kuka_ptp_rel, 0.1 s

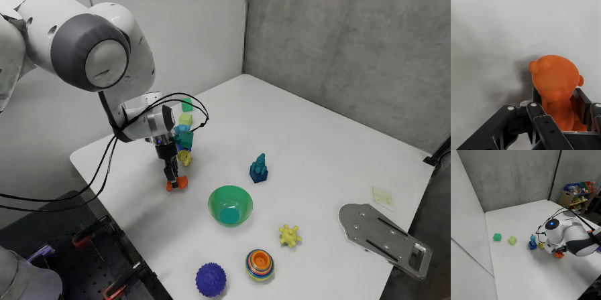R joints 1 49 19 -112 -48 132 -82, 481 121 33, -15 -39 -91, -61 -68 40, 40. Camera 195 -399 750, 53 49 -69, 69 -72 2

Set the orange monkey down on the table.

PTP_REL {A1 0.11, A2 0.11, A3 -0.08, A4 0.16, A5 -0.05, A6 -0.01, A7 0.07}
GRIP(7.3)
